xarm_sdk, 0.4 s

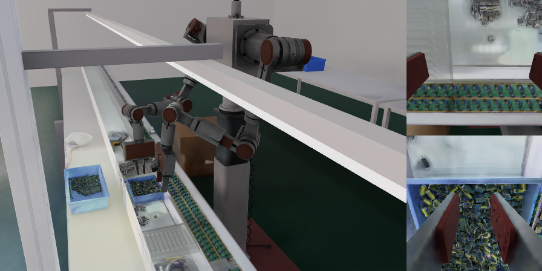R 431 -144 82, 0 1 -100, -100 0 0, 25. L 415 198 174, 15 -1 -99, -3 -100 1, 84. Base. Camera 760 1535 886, -35 -87 -34, -93 37 0
right.set_servo_cartesian([431.2, -143.7, 81.9, -179.8, 0.3, -90.1])
right.set_gripper_position(252)
left.set_servo_cartesian([414.9, 198.0, 173.6, 179.7, -8.6, -1.8])
left.set_gripper_position(850)
base.move(0.0, 0.0, 0.0)

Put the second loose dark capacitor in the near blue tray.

right.set_servo_cartesian([479.7, -184.4, 77.6, -179.6, 0.4, -92.2])
right.set_gripper_position(187)
left.set_servo_cartesian([414.7, 198.2, 173.6, 179.6, -8.6, -1.8])
